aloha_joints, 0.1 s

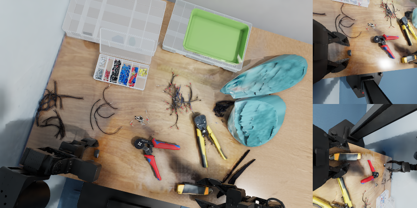R joints 35 -36 -7 -106 9 -19 77, 154 -205 25, -10 73 -67, 99 13 0, 54. L joints 39 21 3 -135 -54 10 -81, 196 198 32, 8 -34 -94, -100 3 -9, 51. Camera 293 74 843, 17 -6 -98, 25 -96 10
[0.676, 0.369, 0.049, -2.351, -0.938, 0.180, -1.418, 0.55, 0.610, -0.636, -0.114, -1.846, 0.160, -0.339, 1.345, 0.59]

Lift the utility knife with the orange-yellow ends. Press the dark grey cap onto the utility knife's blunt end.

[0.672, 0.373, 0.041, -2.332, -0.936, 0.174, -1.406, 0.55, 0.597, -0.629, -0.099, -1.830, 0.171, -0.349, 1.336, 0.59]
